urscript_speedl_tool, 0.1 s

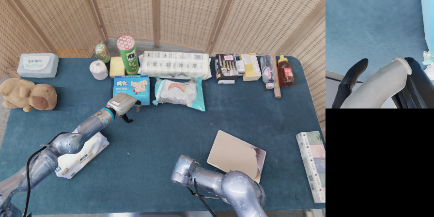R 303 863 25, 31 65 69, 91 1 -42, 92, tips -34 79 129, -50 157 131, -43 84 83, -61 79 76, -72 80 61. L -115 806 274, 50 82 -30, 45 5 89, 37, tips 15 95 119, 34 130 141, 29 76 82, 46 82 73, 59 83 56. Camera 874, 0 93 36, 100 -1 0

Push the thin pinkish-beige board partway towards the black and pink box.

speedl(in_tool([0.016, 0.005, 0.019, 0.09, 0.02, -0.01]), a=5) # right
rq_move(1) # right
set_thumb([0.000, 0.000, 0.000]) # right
set_index([0.000, 0.000, 0.000]) # right
set_middle([0.000, 0.000, 0.000]) # right
set_ring([0.000, 0.000, 0.000]) # right
set_little([0.000, 0.000, 0.000]) # right
speedl(in_tool([0.031, -0.086, -0.078, 0.27, 0.33, 0.43]), a=5) # left
rq_move(95) # left
set_thumb([0.011, -0.023, 0.032]) # left
set_index([-0.002, 0.048, 0.006]) # left
set_middle([0.000, 0.000, 0.000]) # left
set_ring([0.000, 0.000, 0.000]) # left
set_little([0.000, 0.000, 0.000]) # left
